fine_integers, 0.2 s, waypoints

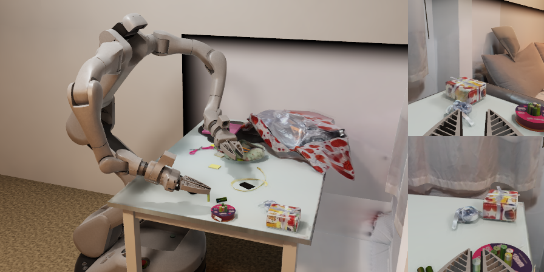R 477 -330 83, 93 21 -30, 22 -98 0, 9. L 531 -91 138, 63 -76 -17, -77 -64 1, 25. Camera 975 -1732 845, -32 88 -34, 94 34 0
47744,-32978,8333,-24149,-2670,-17705,872,53109,-9068,13849,18633,-8664,15673,2463

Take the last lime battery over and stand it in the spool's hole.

50977,-34894,8167,-24385,-2567,-17707,509,53119,-9067,13853,18627,-8682,15662,2644
